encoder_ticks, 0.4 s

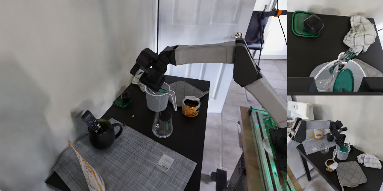R joints -2 138 127 -49 27 -5, 539 -96 120, 44 -47 -77, -18 -88 43, 24. Camera 317 551 558, 34 -75 -57, -92 -39 -3
2030,3614,3495,1486,2357,1991,24

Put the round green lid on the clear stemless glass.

2036,3619,3500,1483,2374,1986,18
